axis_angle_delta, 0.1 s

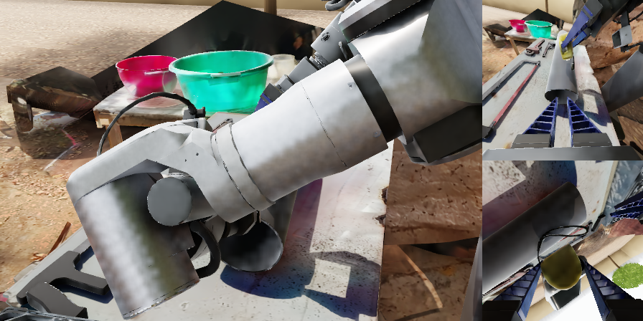R 387 122 180, 54 29 -79, 19 87 45, 79. L 375 289 143, 8 -92 -39, -97 -15 17, 21. Camera 154 819 472, 33 -85 -41, -93 -36 0

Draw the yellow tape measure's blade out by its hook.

right position: -0.9 -2.9 0.4; rotation: 0.45 0.70 -0.56 8.9; gripper: 3.9
left rotation: 0.19 0.16 0.97 0.1; gripper: 2.2
